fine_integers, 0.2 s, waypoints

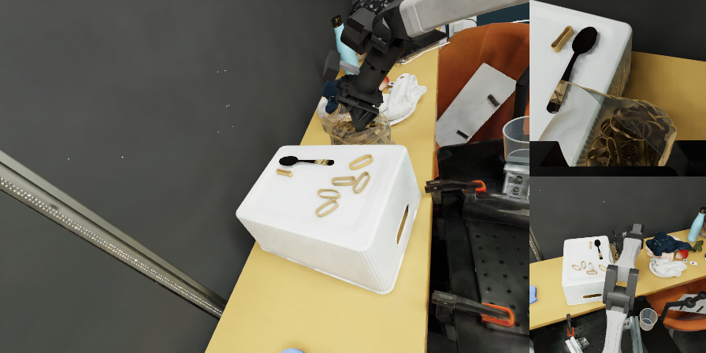R 503 -143 182, 65 26 -72, 36 -93 -1, 34. Camera 218 352 582, 69 -43 -58, -72 -51 -48
50312,-14315,18159,-27367,-4966,-11106,3437

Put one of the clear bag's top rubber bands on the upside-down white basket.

50753,-14007,17458,-27454,-4889,-11094,3400
